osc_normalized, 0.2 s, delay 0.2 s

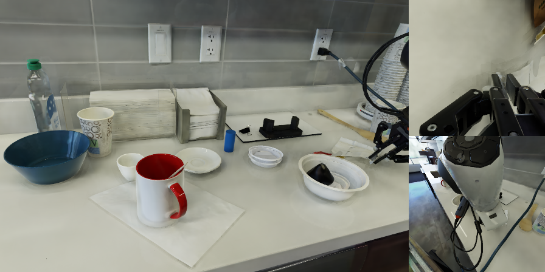R 393 -308 31, 47 4 -88, 88 9 47, 11. Camera 213 495 401, 66 -60 -45, -64 -76 6

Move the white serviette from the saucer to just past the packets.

[0.002, 0.002, 0.000, 0.000, 0.000, 0.000, 1.00]
